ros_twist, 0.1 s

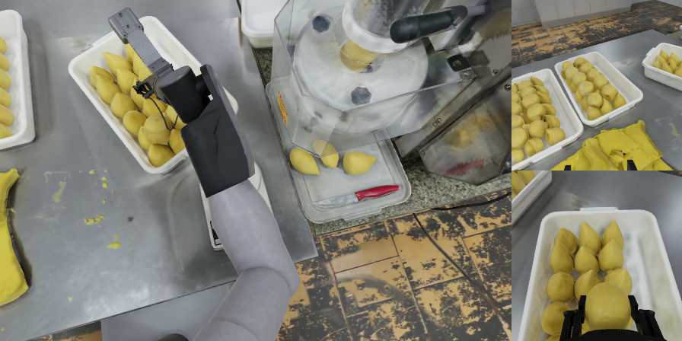R 618 -192 156, 68 33 -66, 43 -90 -1, 52. L 366 432 293, 77 -29 -56, -37 -93 -3, 70. Camera 127 -323 775, 34 -7 -94, -22 -98 0

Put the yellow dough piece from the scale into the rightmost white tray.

right_twist: {linear: {x: 0.067, y: 0.041, z: -0.114}, angular: {x: -0.05, y: 0.03, z: 0.09}}
right_gripper: {position: 0.049}
left_twist: {linear: {x: 0.000, y: 0.000, z: 0.000}, angular: {x: 0.00, y: 0.00, z: 0.00}}
left_gripper: {position: 0.070}
